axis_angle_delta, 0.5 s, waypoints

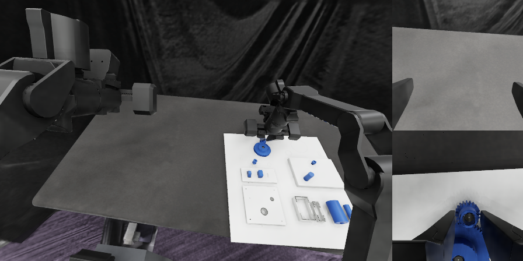R 462 -185 32, 17 0 -99, -1 -100 -1, 22. L 352 241 290, 79 -2 -62, -1 -100 2, 86. Camera 43 40 553, 64 7 -77, 10 -99 0

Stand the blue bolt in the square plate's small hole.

right position: -0.4 -0.7 2.8; rotation: -0.15 0.99 0.07 0.2; gripper: 2.7
left position: 0.0 0.0 0.0; rotation: 0.63 -0.75 -0.20 0.1
